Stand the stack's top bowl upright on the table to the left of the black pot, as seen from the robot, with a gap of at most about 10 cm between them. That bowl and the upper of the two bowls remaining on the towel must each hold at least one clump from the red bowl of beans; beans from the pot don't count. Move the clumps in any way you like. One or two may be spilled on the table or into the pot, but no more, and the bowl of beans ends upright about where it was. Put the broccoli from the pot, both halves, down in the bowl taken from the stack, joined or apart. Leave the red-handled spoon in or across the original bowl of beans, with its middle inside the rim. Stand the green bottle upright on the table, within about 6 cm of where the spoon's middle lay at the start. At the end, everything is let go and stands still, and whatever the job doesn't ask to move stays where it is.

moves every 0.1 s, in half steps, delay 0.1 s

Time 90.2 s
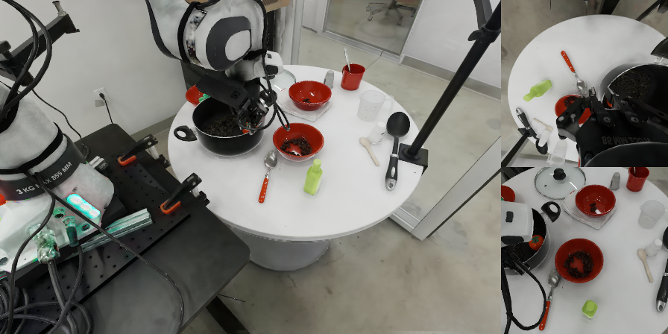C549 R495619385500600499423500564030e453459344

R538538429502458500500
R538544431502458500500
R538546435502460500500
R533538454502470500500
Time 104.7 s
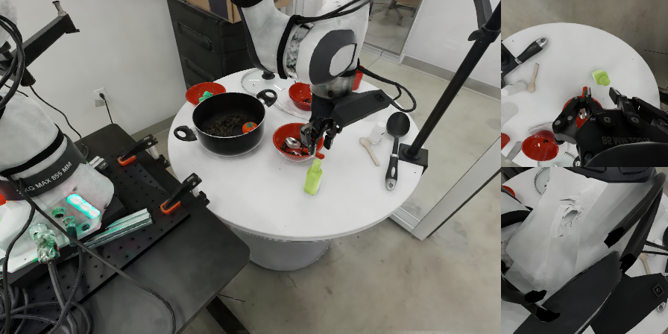C549 R541621366501600492413497450048e471473328

R483474479512500500500
R482476483512500500500
R482476487512500500500
R483478490512500500500
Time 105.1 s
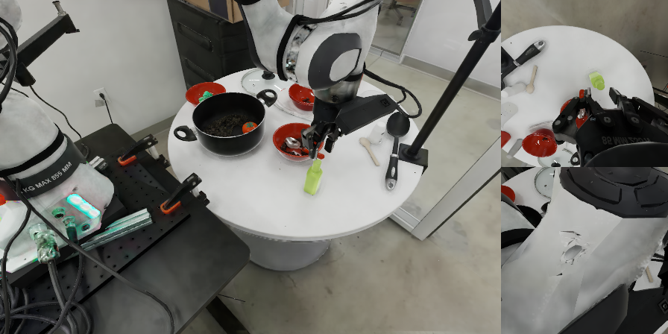C549 R540620362500600495414497449048e471472324

R483478490510500499500
R485480492510500499500
R484480498508500499500
R486482502508502497500
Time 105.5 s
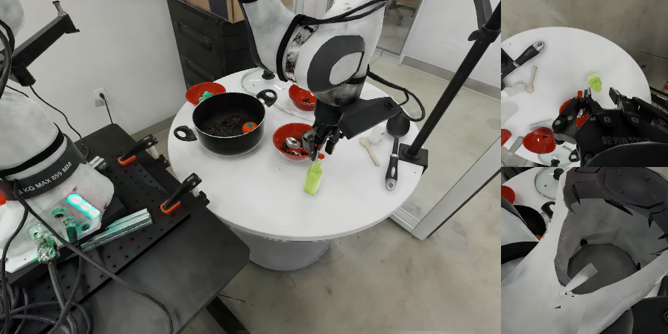C549 R540619359499600497414497449048e470471322

R485484504507502497500
R485484506507502497500
R487484506507502497500
R487484506507502497500
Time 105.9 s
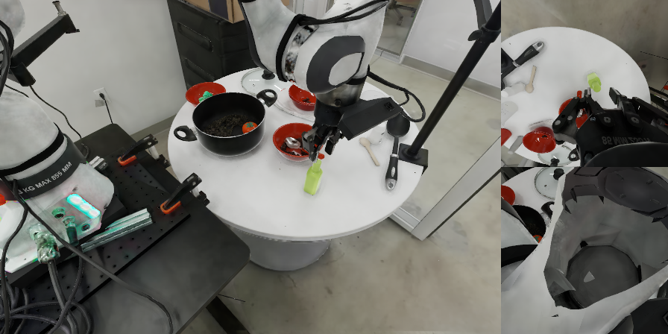C549 R540619359499600497414498449048e470471321

R488486502
R492490499
R494494497
hold
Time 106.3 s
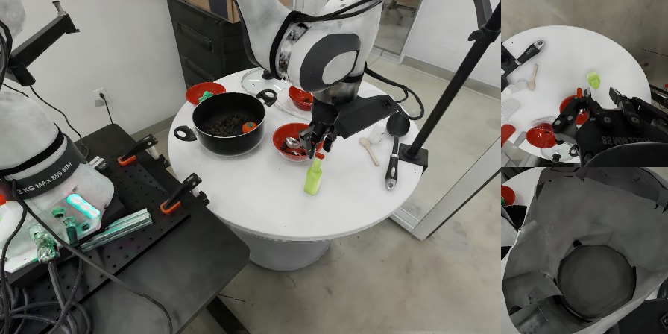C549 R538617359500600500414500449048e468469321

hold
R502502502
R504504503
R504504503
R504504503
R504504503
R504504503
R504504503
R504504503
R510530503
R513558506
R515570506
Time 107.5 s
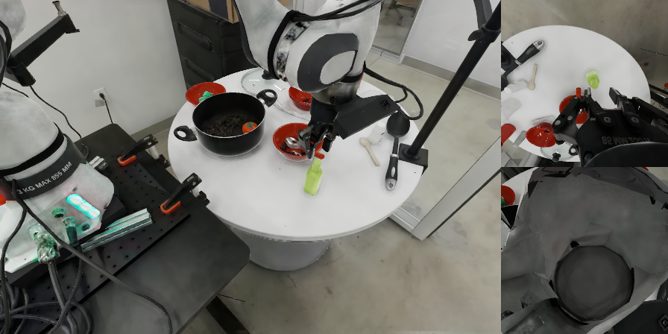C549 R538617360500600500414500449048e468469320

R516574502
R514560500
R514546498
R515528496
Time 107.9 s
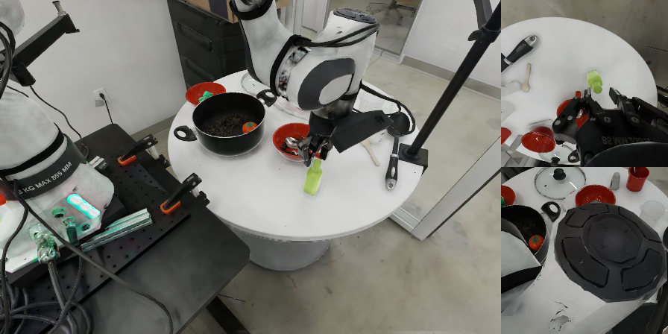C549 R538626360498600502414500449048e473475321

R515518496
R513512496
R511510495
R509508495
